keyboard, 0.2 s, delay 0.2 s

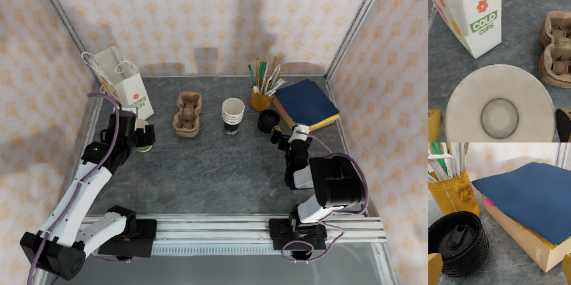R 294 867 540, 12 24 96, 98 14 -16, 93. L -274 734 463, -6 66 74, 100 1 7, 86. Camera 970, -1 87 49, 100 1 0

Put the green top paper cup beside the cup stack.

L> a24 f14 s10 q3 x2
